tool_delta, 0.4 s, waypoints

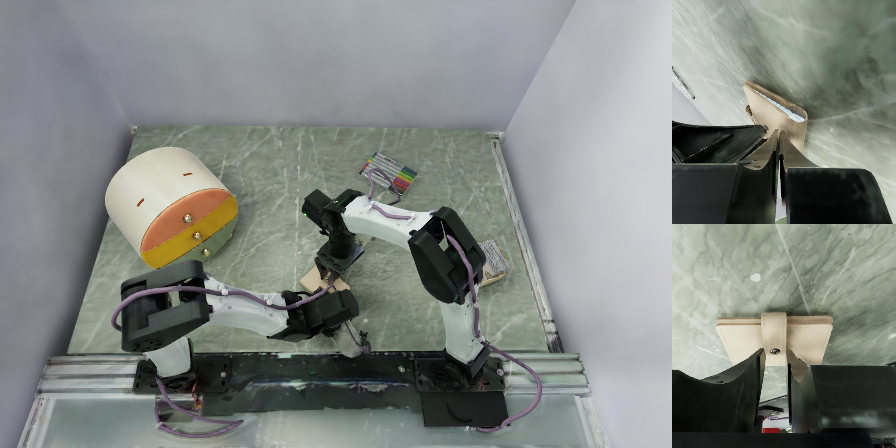R 20 916 406, 0 100 -5, 75 -3 -66, 19. L 17 922 357, 38 78 49, -53 62 -58, 0. Camera 948, 3 85 52, 100 -4 0

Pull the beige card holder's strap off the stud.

R504501484502484499488 L503512504495503500500
